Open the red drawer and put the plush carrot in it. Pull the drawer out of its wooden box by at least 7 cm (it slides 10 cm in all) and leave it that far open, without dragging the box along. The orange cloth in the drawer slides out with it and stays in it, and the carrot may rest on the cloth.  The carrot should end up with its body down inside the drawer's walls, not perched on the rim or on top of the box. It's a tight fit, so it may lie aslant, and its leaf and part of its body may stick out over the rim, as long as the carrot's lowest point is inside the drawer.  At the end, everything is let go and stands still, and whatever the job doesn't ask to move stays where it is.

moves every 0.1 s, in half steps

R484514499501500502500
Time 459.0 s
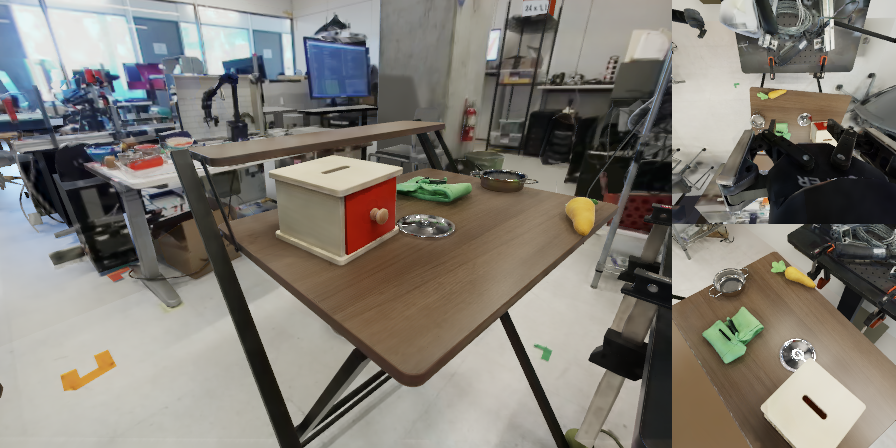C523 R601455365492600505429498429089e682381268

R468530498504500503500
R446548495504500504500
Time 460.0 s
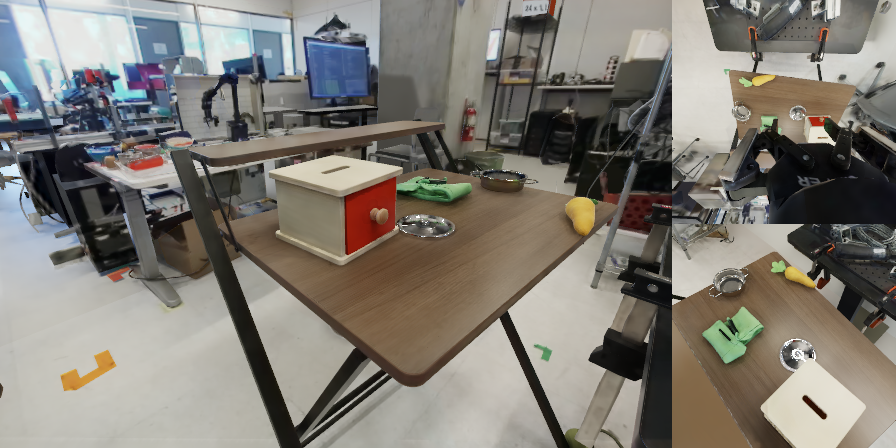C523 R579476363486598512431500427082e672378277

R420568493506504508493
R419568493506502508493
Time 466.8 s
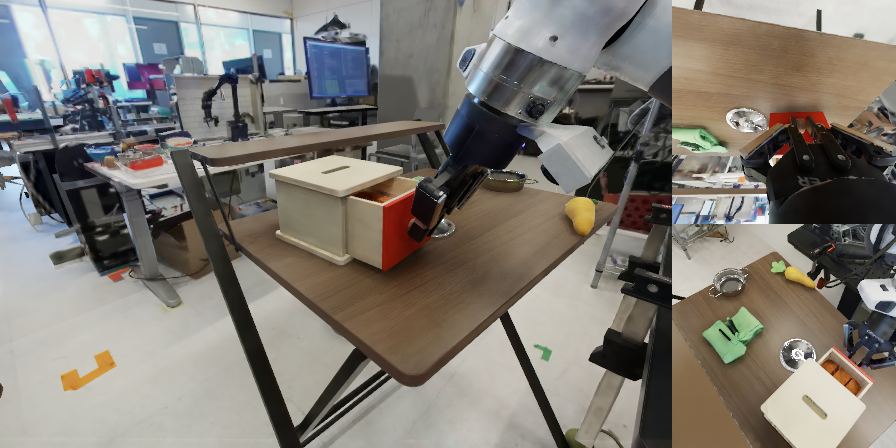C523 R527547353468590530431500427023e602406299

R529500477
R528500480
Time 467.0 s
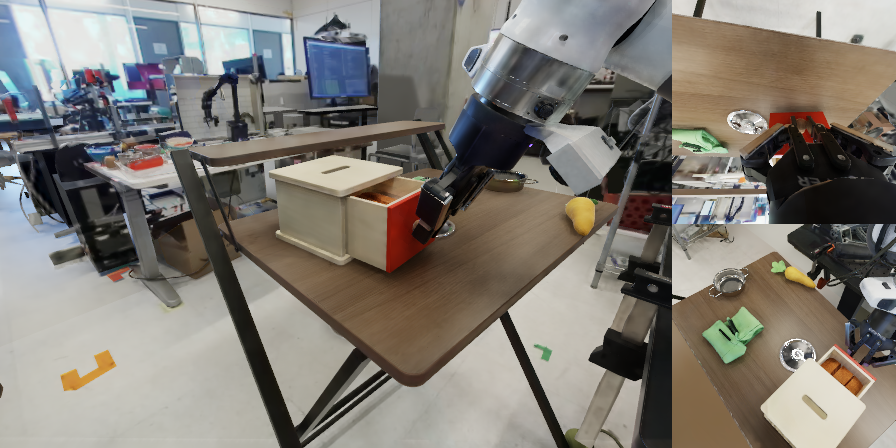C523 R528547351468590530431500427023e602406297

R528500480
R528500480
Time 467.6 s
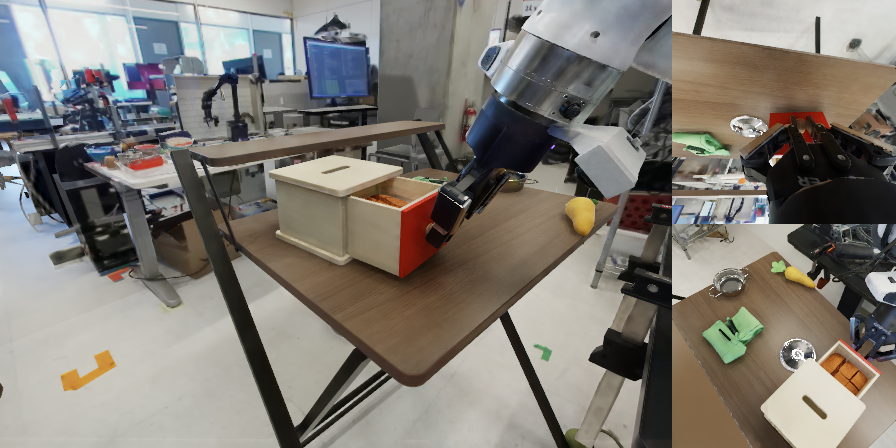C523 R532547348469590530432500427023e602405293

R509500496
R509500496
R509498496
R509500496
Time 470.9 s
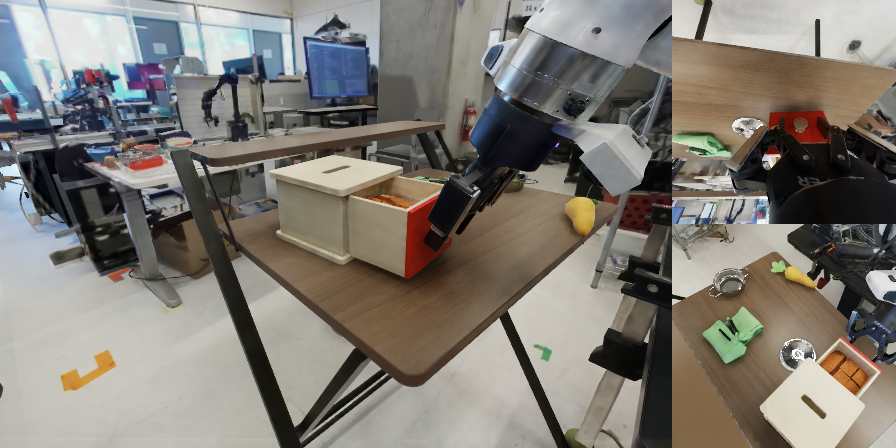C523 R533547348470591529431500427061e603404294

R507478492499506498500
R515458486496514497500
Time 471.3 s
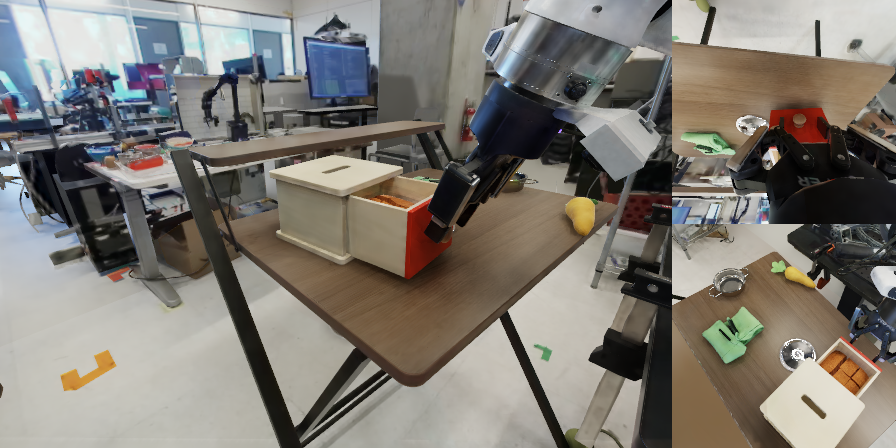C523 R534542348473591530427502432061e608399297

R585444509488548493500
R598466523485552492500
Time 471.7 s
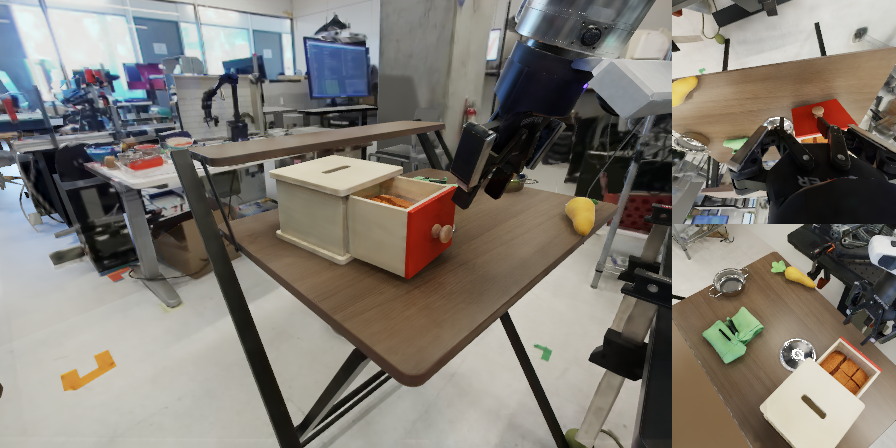C523 R544536353482594531414501449061e620391301

R587518526486540494500
R577520524486536494500
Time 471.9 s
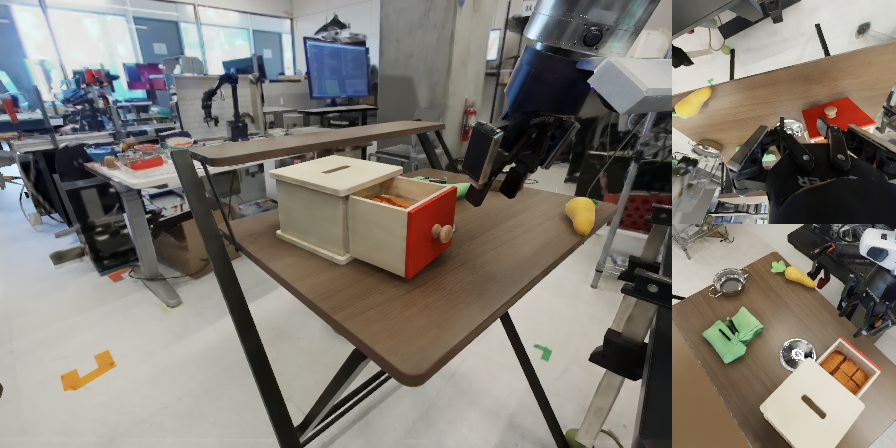C523 R550537356486595529410500457061e622390303

R579518528486538494500
R583518532486540494500
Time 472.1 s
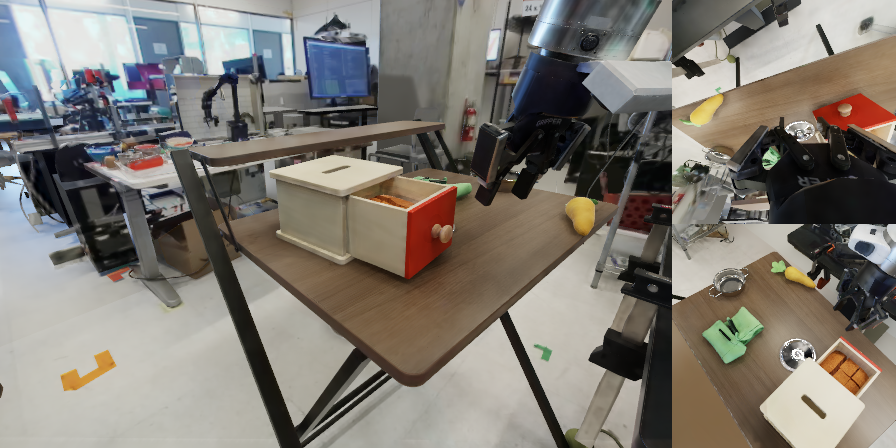C523 R555538359490596528406500465061e623390305

R574514528487536495500
R578516531487538495500
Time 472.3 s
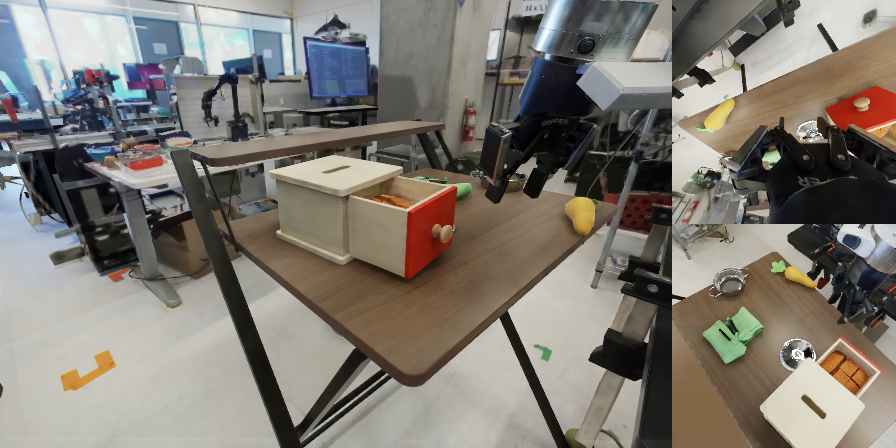C523 R560539363493596526404501473061e625390307

R582516531485540496500
R573516526486536498500
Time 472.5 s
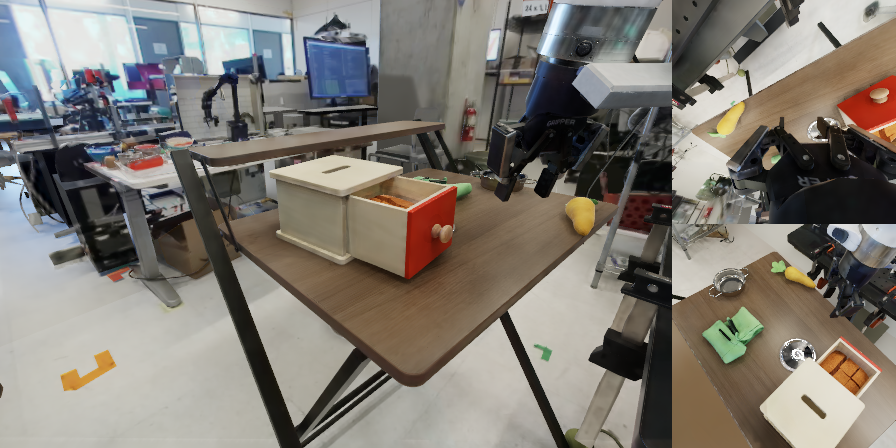C523 R566539366496597524402501482061e626390308

R576516527486538498500
R580516530484540499500
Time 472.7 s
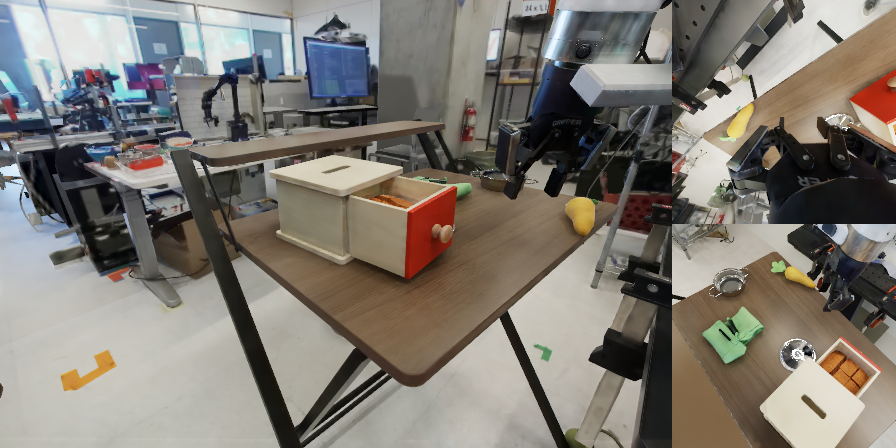C523 R571540369498598521400500491061e627390310

R572514524486538498500
R574514528487538500500
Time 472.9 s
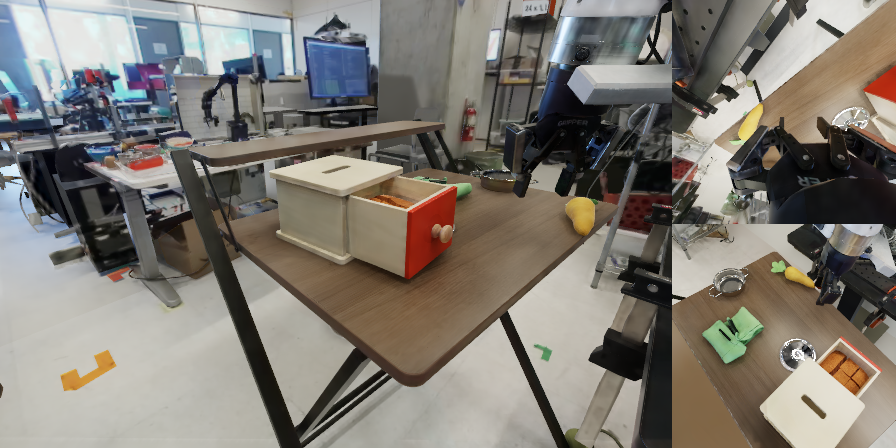C523 R576541373500598518400500500061e629390312

R578516531485540501500
R570516523485536501500
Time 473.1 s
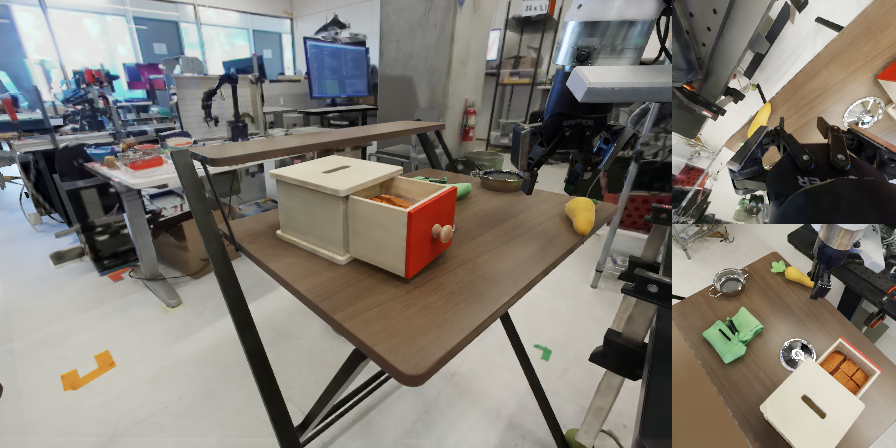C523 R581542376501599515400500509061e631390314

R574516528485538501500
R577518529485540501500
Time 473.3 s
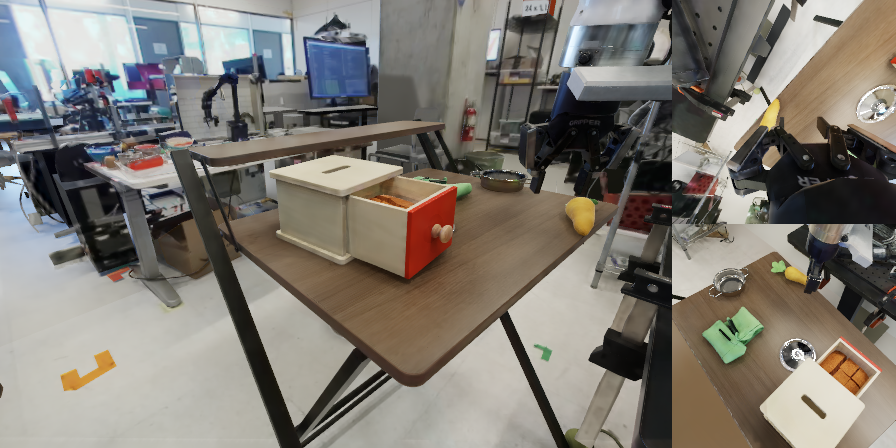C523 R587542379502599512402500517061e632390316

R566516525486538503500
R562516525486536503500
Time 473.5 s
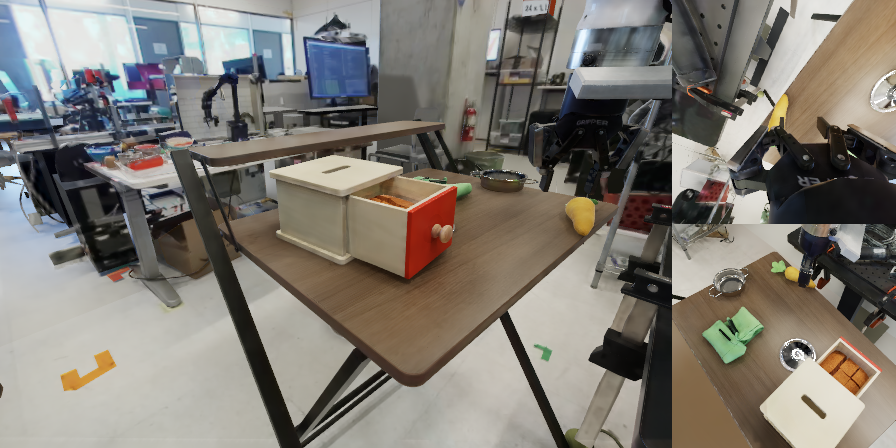C523 R592543382502600509403500526061e634390318

R554516524487534502500
R546516522487530502500
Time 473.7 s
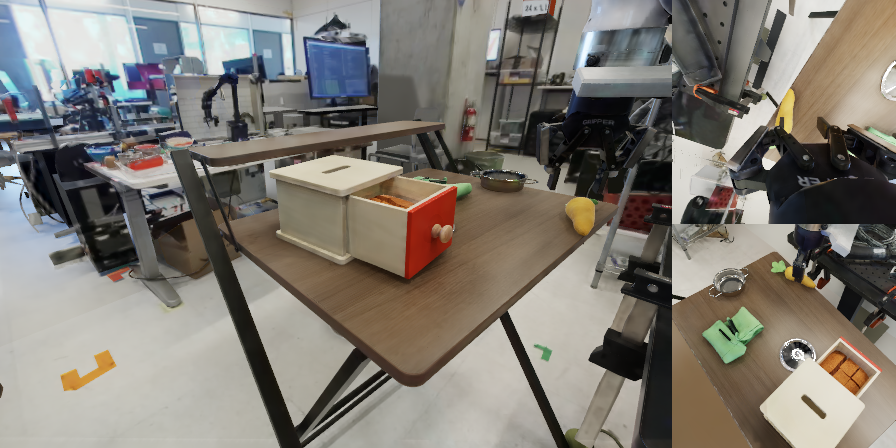C523 R597543384502600507406500533061e636390319

R538518519490526503500
R527518514492520502500
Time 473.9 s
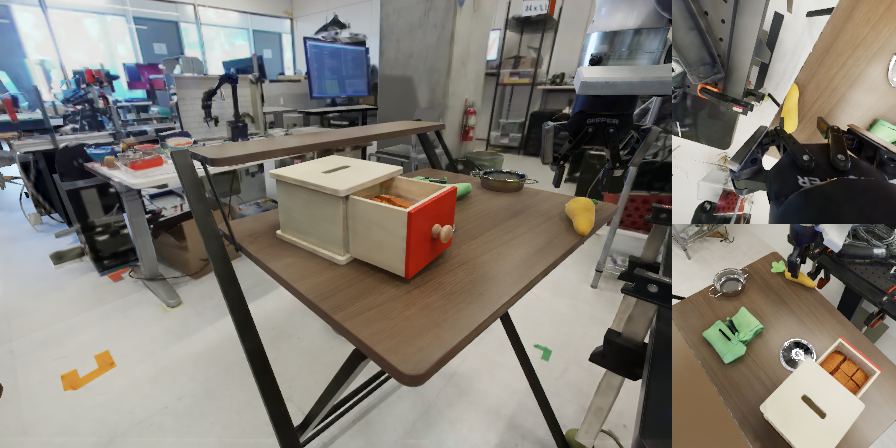C523 R600543386502600505408500538061e637390320

R522518509492518502500
R517520507492516502500
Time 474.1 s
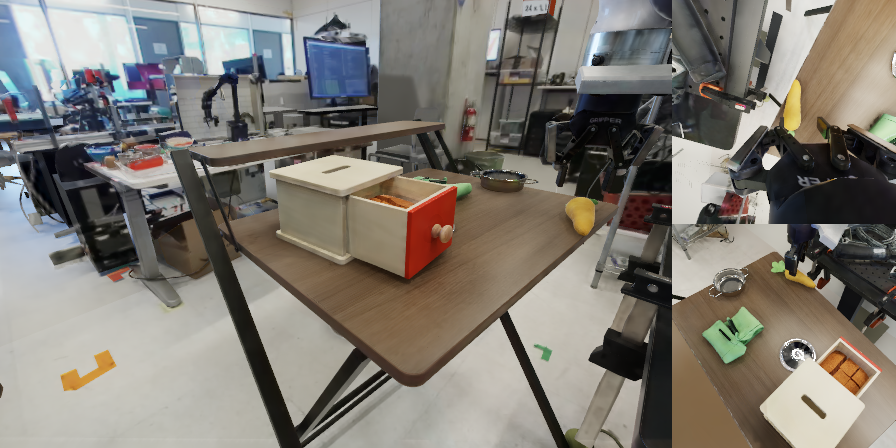C523 R602543387501600505409499541061e638390321

R514520506492516502500
R515520508491516500500
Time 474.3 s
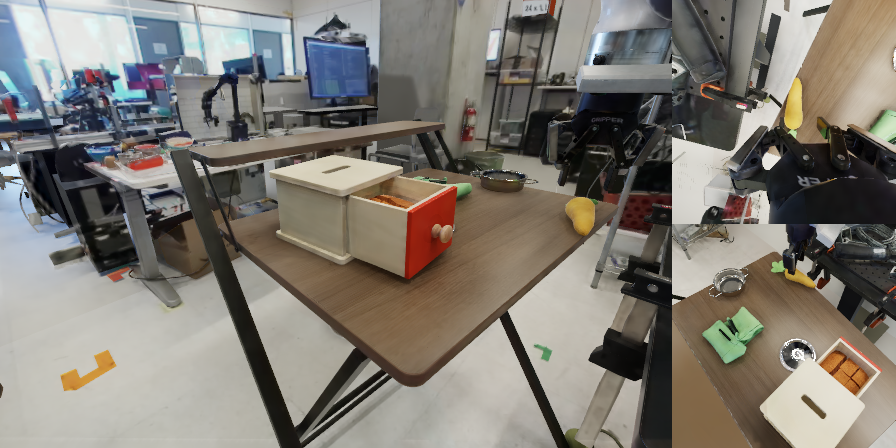C523 R603543388501600504410499543061e638390321

R515522508493514499500
R515522508494514501500
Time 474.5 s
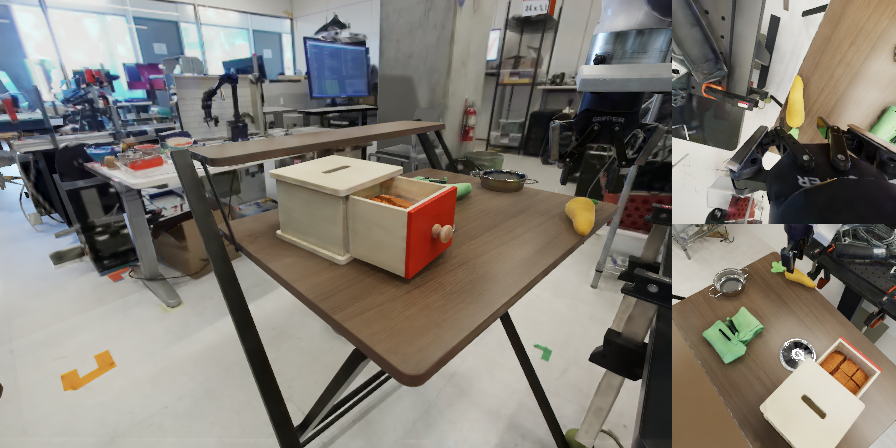C523 R604543388501600503411499545061e639390322

R512524507494514501500
R508524503494510501500
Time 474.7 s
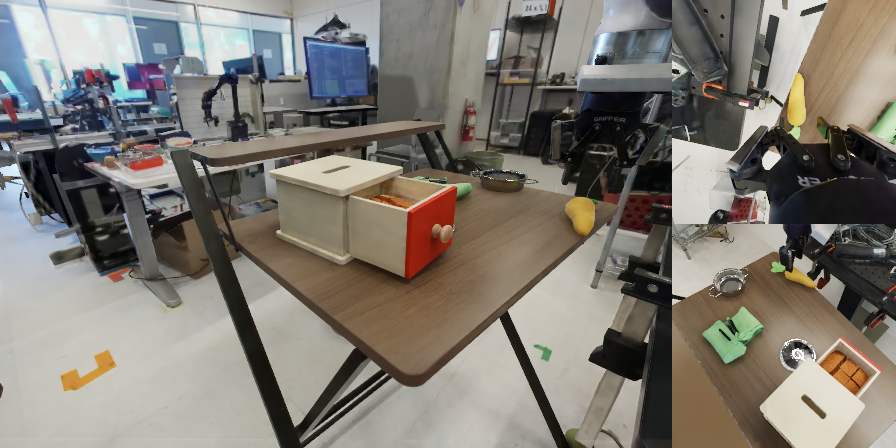C523 R605543389500600503412499547061e639390322

R504522500494508501500
R499522498495506498500
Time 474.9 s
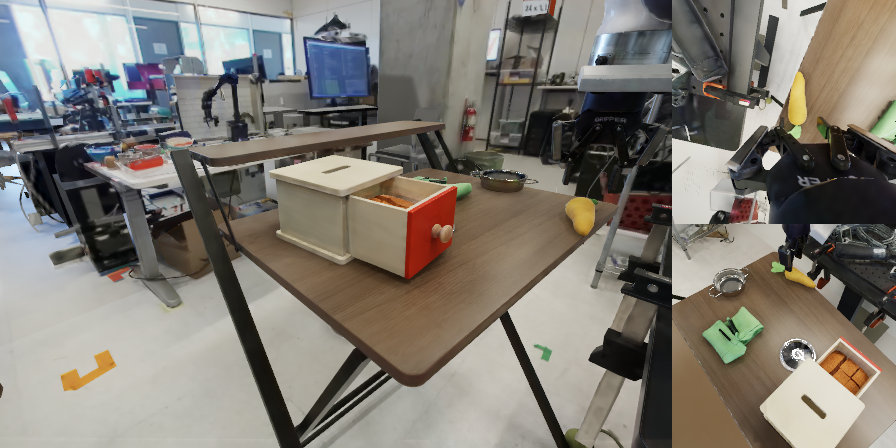C523 R606544389500600502412499547061e639390322

R499520498495506498500
R499520498495506498500
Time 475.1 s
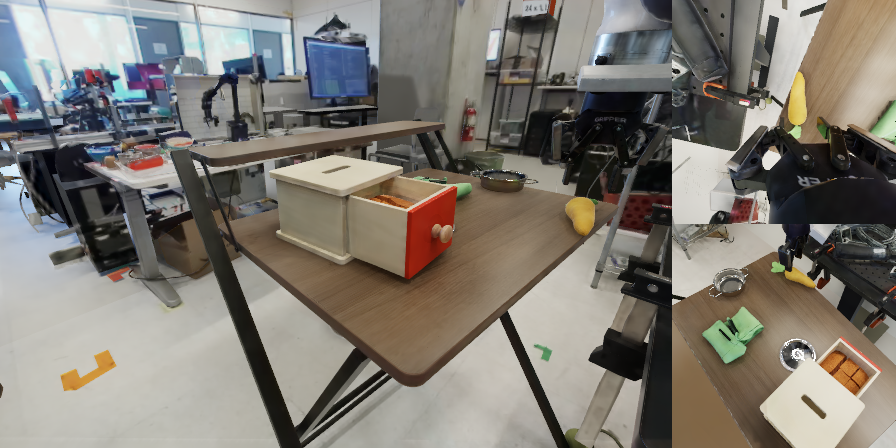C523 R606544389500600502412499548061e639390323

R499520498496506500500
R499520498496506500500
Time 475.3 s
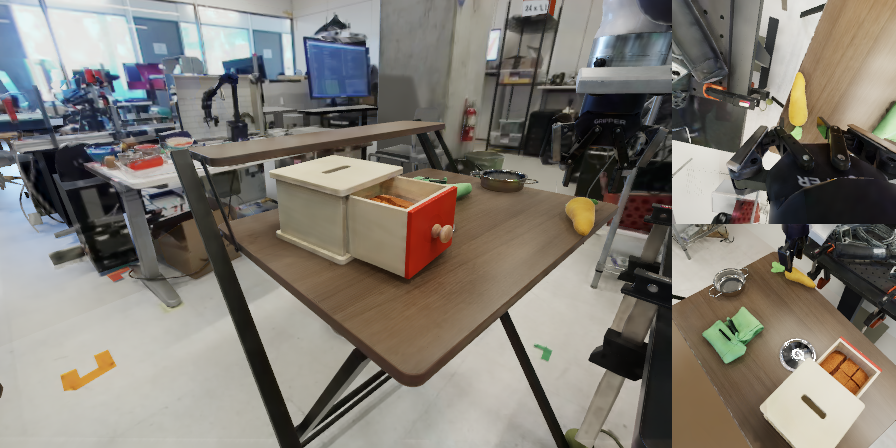C523 R606545389500600501413500549061e639391323

R497516499
R498508501
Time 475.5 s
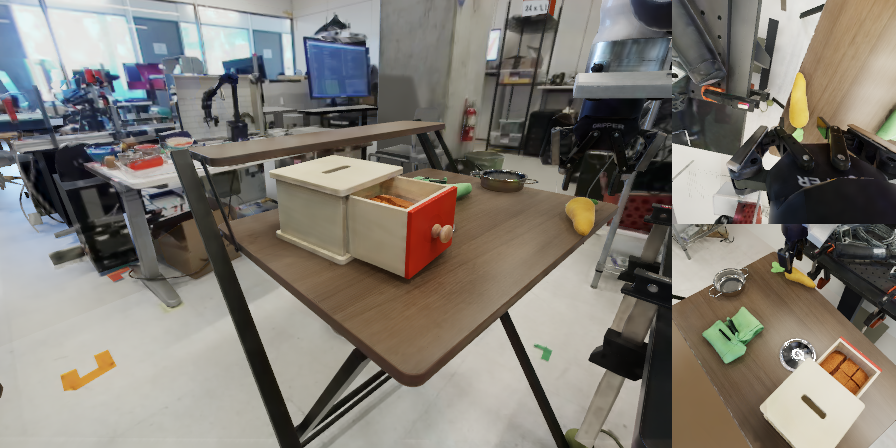C523 R606546389501600500413501550061e638392324

hold
hold
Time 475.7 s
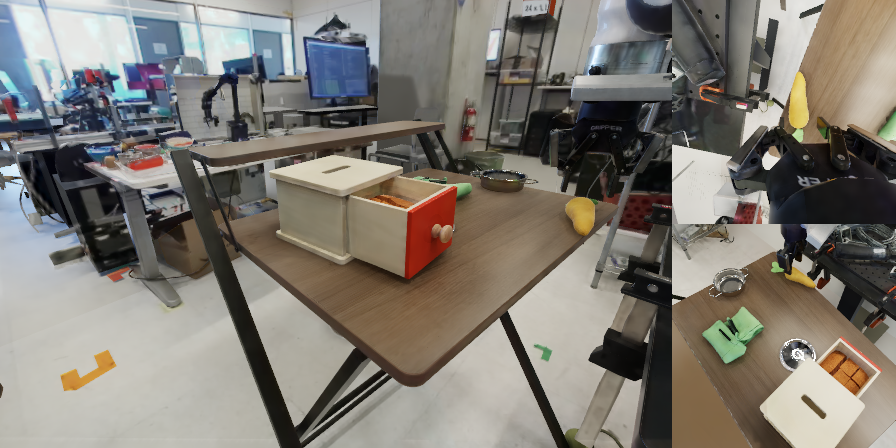C523 R606547389501600500413501550061e637392325

R499494498
R498496496
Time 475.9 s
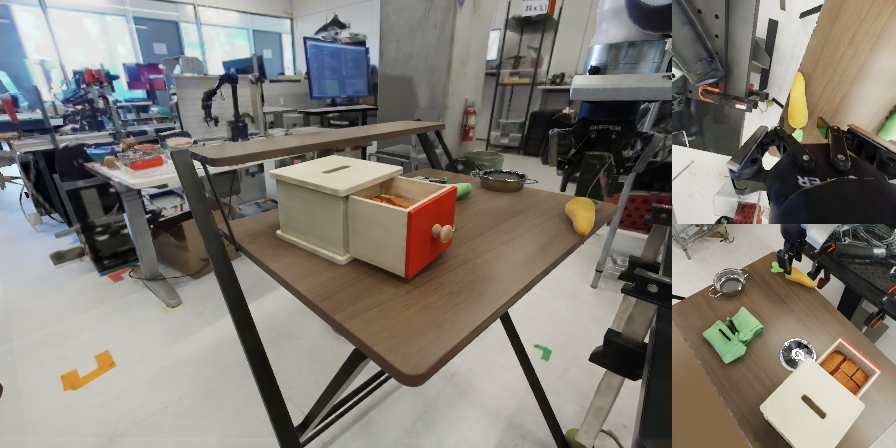C523 R606547389501600500413501550061e637392325

R501496497
R501496497
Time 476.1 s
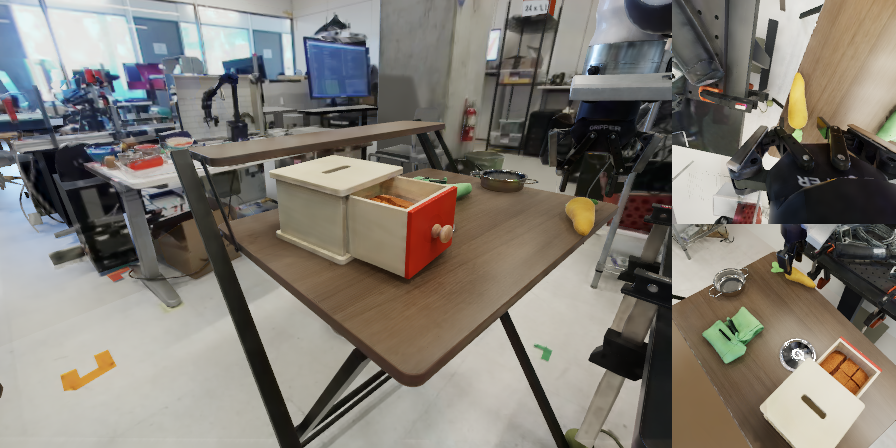C523 R605547389500600500413501550061e637392325

R504496498
R504496498
R504496498
R504496498
R504510500
R505522502
R505534502
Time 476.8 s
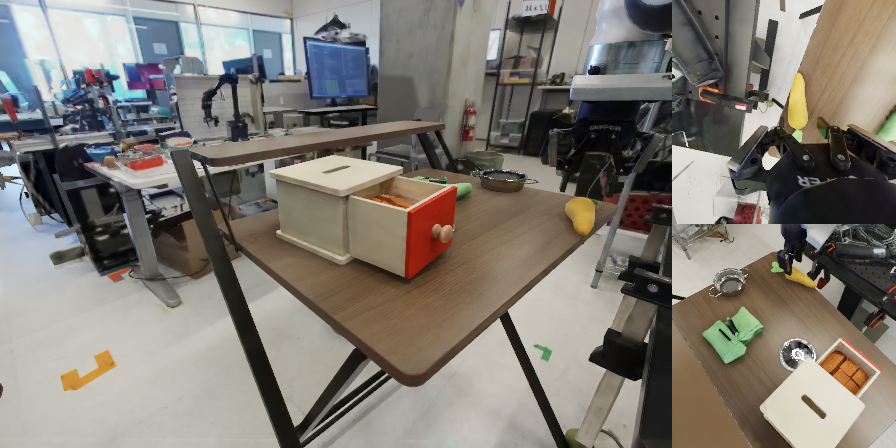C523 R606547389500600499413501550061e637392325

R505542502
R503544505
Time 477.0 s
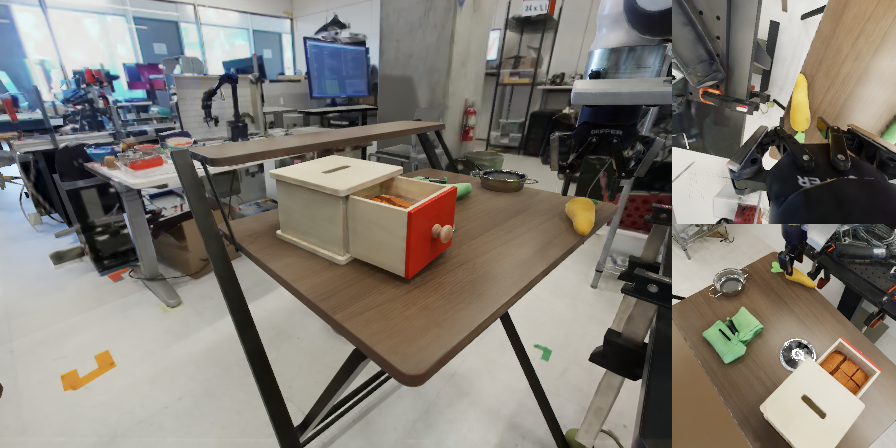C523 R606549388501600498413502550061e637393326

R500542509
R497540513
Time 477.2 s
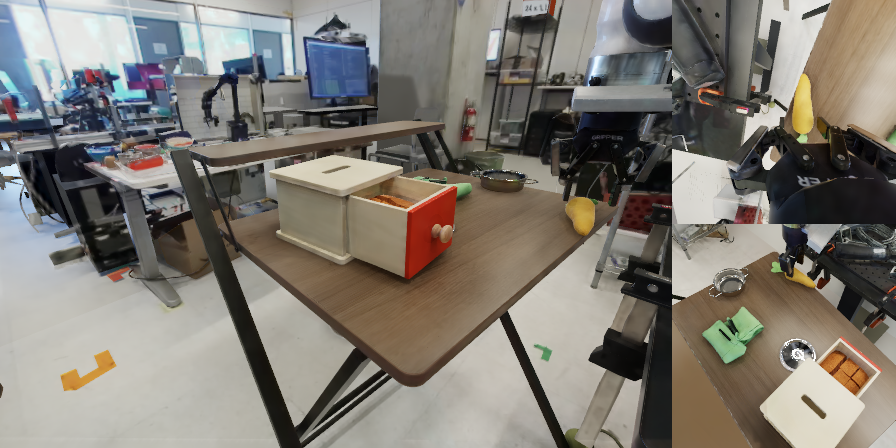C523 R607551388501600498413502550061e636394327

R494538514
R492536515
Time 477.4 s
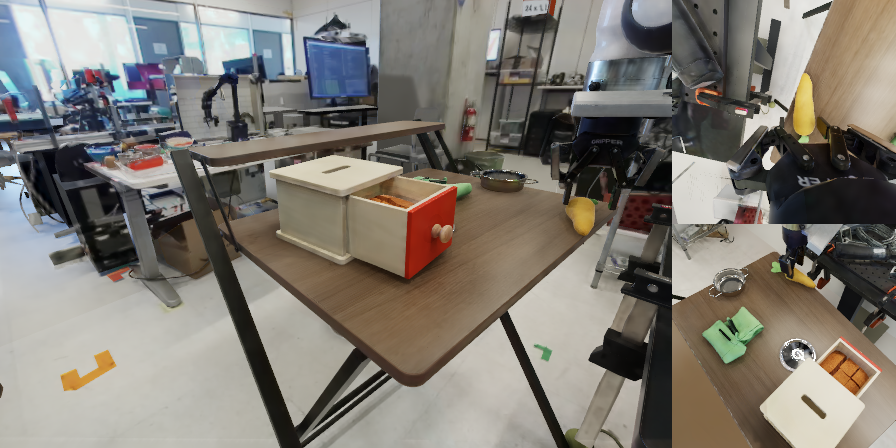C523 R607552388502600498413502550061e635395328

R492534515
R492530515
